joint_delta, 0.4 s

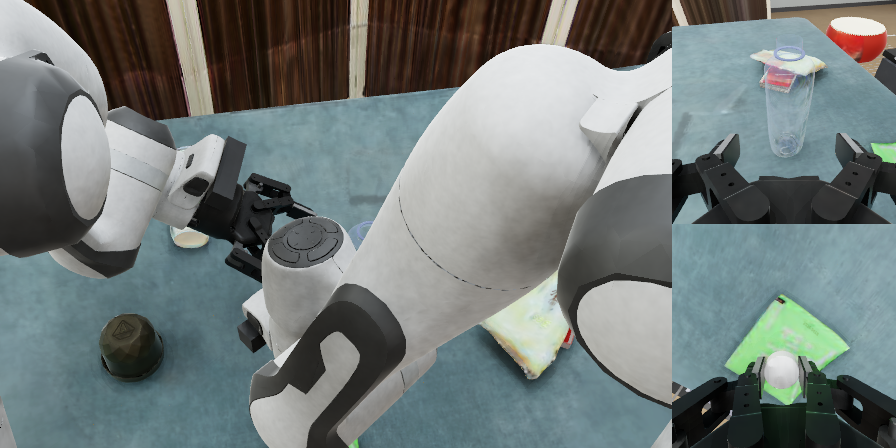R joints 46 5 -2 -160 9 161 -42, 261 -2 43, -8 -1 -100, 54 -84 -3, 29. L joints -4 24 -5 -125 -66 114 100, 466 -14 120, -24 -83 -50, -96 26 2, 85. Camera -99 39 887, 61 -10 -79, -16 -99 0

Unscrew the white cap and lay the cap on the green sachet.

R508522505493504531516483 L500500500500500500500501
